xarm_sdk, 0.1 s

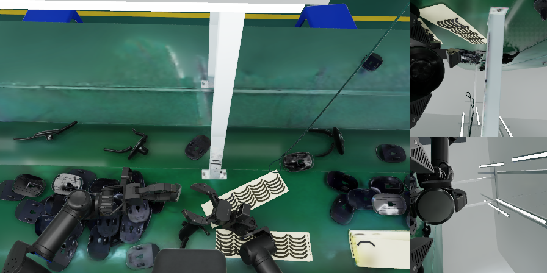R 352 32 151, 29 91 30, 95 -24 -20, 96. L 366 65 160, 8 -100 -3, 7 -3 100, 70. Camera 57 -32 1223, 45 0 -89, 2 -100 1
right.set_servo_cartesian([351.8, 31.8, 151.1, -33.7, -68.9, -72.4])
right.set_gripper_position(754)
left.set_servo_cartesian([366.0, 64.9, 159.9, 91.9, 4.0, 4.9])
left.set_gripper_position(549)

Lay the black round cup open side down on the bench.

right.set_servo_cartesian([355.8, 44.0, 154.2, -33.9, -68.7, -72.1])
right.set_gripper_position(755)
left.set_gripper_position(224)
